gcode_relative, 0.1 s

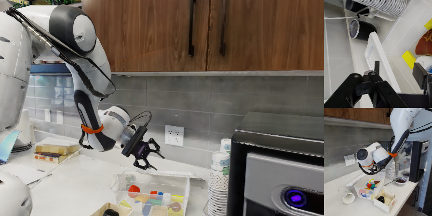R 628 38 210, 52 -62 -59, -60 23 -77, 53. Camera -70 -408 545, 84 53 -11, 53 -85 3

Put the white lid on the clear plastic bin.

G91 G1 X2.9 Y-2.8 Z-4.1 A-1.3 B-0.5 C0.7 S49.2
